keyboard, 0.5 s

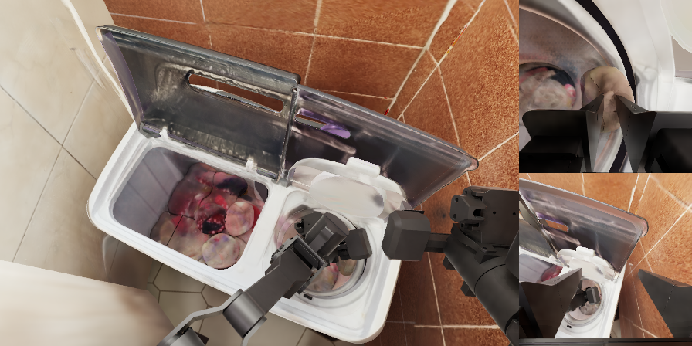R 255 420 140, 5 63 77, 100 0 -7, 86. L 198 743 159, 63 71 31, 74 -67 2, 13. Camera 708, 0 90 43, 100 0 0

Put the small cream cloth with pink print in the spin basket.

L> a2 f29 w3 k3 q3 l3 x13
